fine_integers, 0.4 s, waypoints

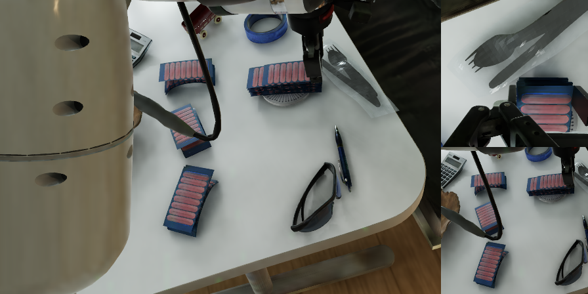R 630 -109 46, 0 0 -100, -100 -5 0, 60. Camera -17 -219 717, 54 31 -78, 18 -95 -25
63001,-10886,4574,-22811,21590,-29,6046

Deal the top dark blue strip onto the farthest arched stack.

62649,-10837,4918,-22813,21595,-9,4489
